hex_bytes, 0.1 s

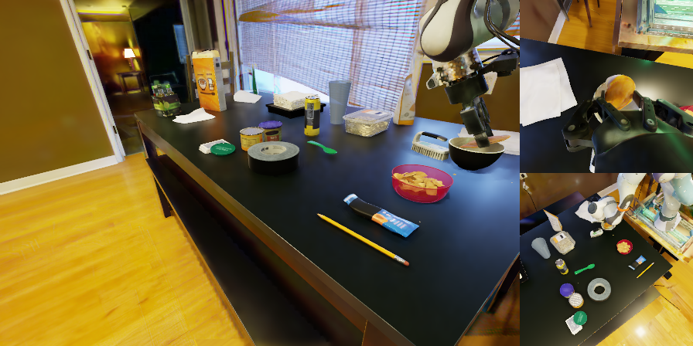R 551 249 597, 38 86 -35, -69 1 -72, 65. Camera 330, -3 45 89, 100 7 0

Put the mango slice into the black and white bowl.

7FD7FD808800800800B6C
